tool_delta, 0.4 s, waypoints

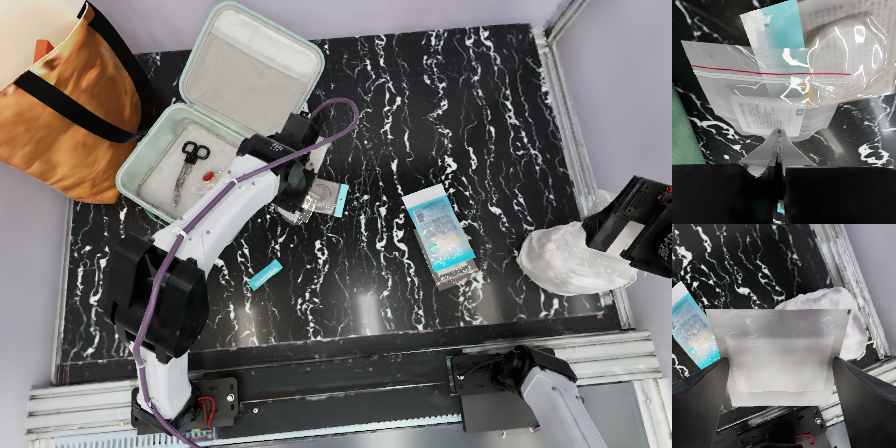R 398 497 105, 21 75 63, 95 0 -31, 85. L -97 745 212, 7 99 13, 90 0 -44, 0. Camera 768, 0 97 23, 100 0 0

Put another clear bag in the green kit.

R500500500500500500494 L488535517497494501500
